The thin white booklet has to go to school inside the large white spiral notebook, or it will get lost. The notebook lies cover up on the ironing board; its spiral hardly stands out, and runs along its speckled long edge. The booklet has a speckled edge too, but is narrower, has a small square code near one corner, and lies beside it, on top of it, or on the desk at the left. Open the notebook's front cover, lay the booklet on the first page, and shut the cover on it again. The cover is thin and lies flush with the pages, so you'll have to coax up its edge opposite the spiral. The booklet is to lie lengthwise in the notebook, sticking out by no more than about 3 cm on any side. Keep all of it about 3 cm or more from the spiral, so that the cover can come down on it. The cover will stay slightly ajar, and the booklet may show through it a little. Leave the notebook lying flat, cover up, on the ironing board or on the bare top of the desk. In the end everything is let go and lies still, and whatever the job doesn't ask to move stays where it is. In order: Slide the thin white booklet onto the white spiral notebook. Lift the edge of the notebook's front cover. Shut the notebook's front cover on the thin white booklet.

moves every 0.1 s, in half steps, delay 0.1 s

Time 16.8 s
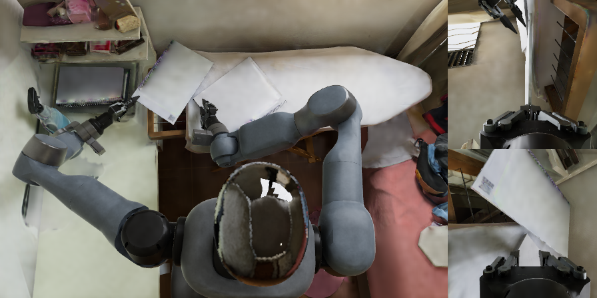C572 R481794389473554580524424560031e574703340 L423792393574507567485599507004e386707303

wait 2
R487498489
R476498480 L498498500
R478506484
R493516495 L498498500
R509512509e496494500 L498498500
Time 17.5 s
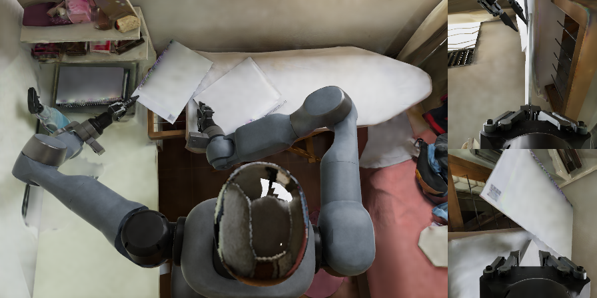C572 R478795387473554579524424560031e572703340 L423791393574507567485599507004e386707303

R515506513e502486502 L498496500
R515496513 L498498498
R515490511
R513488511
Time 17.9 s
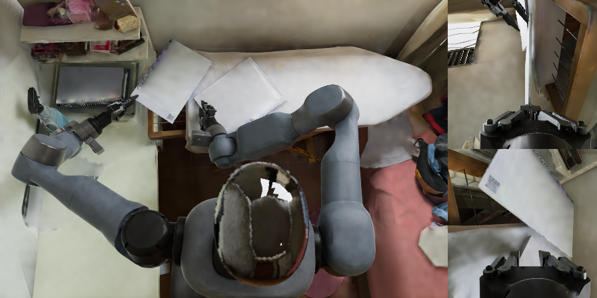C572 R480795389473555579524424561031e573702340 L422791393574507567485599507004e386707303

R513486511
R511484511
R511484511
R511484511
